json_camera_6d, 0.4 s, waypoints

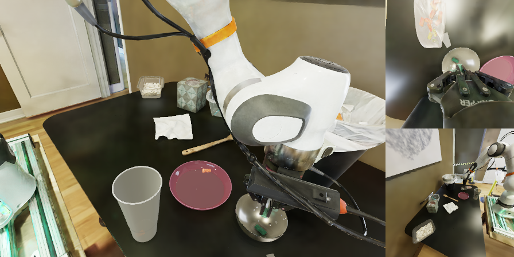R 173 193 480, -4 83 55, -92 -24 29, 10. Camera 497, 5 -83 -56
{"arm": {"position": [0.173, 0.193, 0.480], "rotation": [-0.380, 0.498, -0.780, -0.924, -0.243, 0.295], "gripper": 0.010}}

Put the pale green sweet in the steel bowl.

{"arm": {"position": [0.170, 0.186, 0.478], "rotation": [-0.397, 0.501, -0.769, -0.916, -0.267, 0.299], "gripper": 0.000}}
